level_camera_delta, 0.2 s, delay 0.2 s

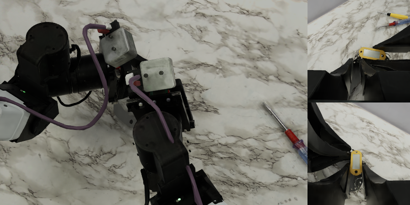R 23 632 291, -1 23 97, 97 -25 7, 20. L 2 643 327, 95 15 27, 27 0 -96, 12. Camera 755, 0 92 38, 100 0 0

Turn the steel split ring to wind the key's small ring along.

R500500500500500500480 L502511496497503501488
